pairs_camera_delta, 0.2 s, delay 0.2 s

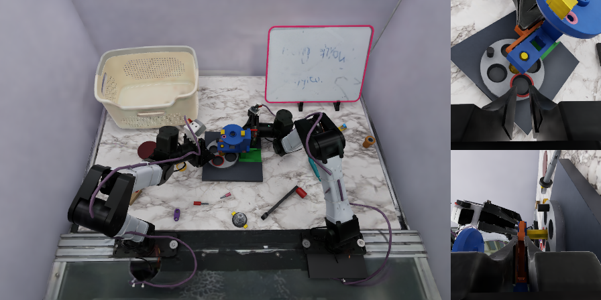R 34 -48 1020, -100 -3 0, -1 49 87, 10. L -54 12 970, 77 -24 59, 63 44 -63, 20. Camera 940, 1 -49 -87

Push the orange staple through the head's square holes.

R: position x=-1 y=-1 z=-1 rotation rx=+1.2 ry=+0.5 rz=+0.8 grip=-10 | L: position x=+0 y=+0 z=+0 grip=-1
